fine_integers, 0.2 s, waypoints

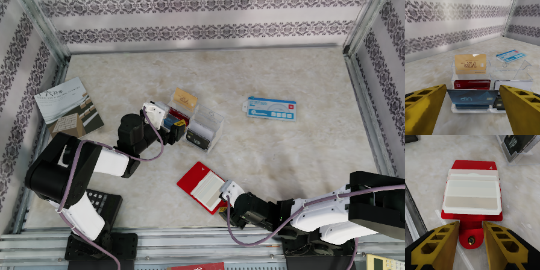R 118 -59 16, 45 56 -69, 78 -63 0, 37. L 380 113 108, 78 -55 -30, -58 -82 -1, 84. Camera -159 -12 942, 49 2 -87, -1 -100 -4
11758,-5857,1556,-23585,-11273,-10014,3715,37991,11346,10809,21750,-7033,16019,8428

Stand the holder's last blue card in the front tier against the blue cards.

11739,-5837,1561,-23608,-11235,-10053,2883,38484,11239,8731,22278,-6882,15784,8034
